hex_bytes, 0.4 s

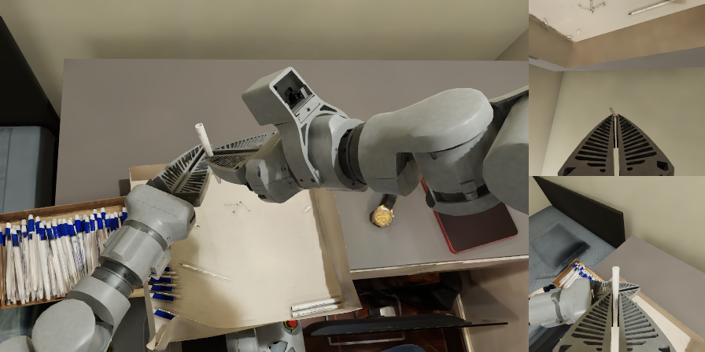R 21 559 244, -52 80 29, 63 14 76, 8. L 5 670 303, 44 22 87, -90 19 40, 4. Camera 881, 14 92 37, 99 -15 0

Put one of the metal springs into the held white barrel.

800800800800800800F5D63284C69F8916607DEFC4
